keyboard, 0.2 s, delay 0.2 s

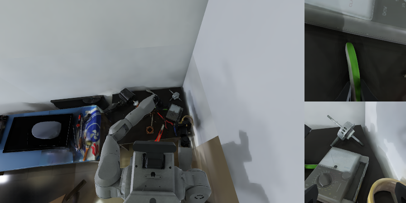R 284 1210 365, 5 32 94, 100 0 -5, 89. L 128 1346 523, 41 91 -10, -21 -1 -98, 11. Camera 1362, 2 91 41, 100 -2 0

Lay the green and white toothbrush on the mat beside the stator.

L> r1 w1 x11
